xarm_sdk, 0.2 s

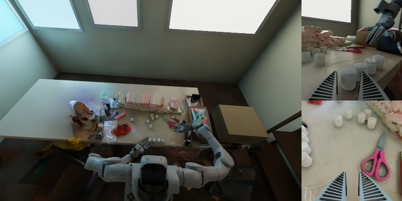R 516 -232 71, 23 55 -80, 92 -38 0, 28. L 393 31 29, 73 -67 -14, -68 -74 0, 52. Camera -114 29 1327, 63 1 -78, 6 -100 3
right.set_servo_cartesian([516.2, -232.0, 71.1, 179.8, -36.5, 67.6])
right.set_gripper_position(201)
left.set_servo_cartesian([392.5, 31.4, 28.5, 178.5, -81.9, -41.0])
left.set_gripper_position(370)

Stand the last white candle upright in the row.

right.set_servo_cartesian([516.1, -231.9, 70.9, 179.8, -36.4, 67.7])
right.set_gripper_position(212)
left.set_servo_cartesian([393.2, 32.7, 28.0, 178.6, -81.8, -41.1])
left.set_gripper_position(385)
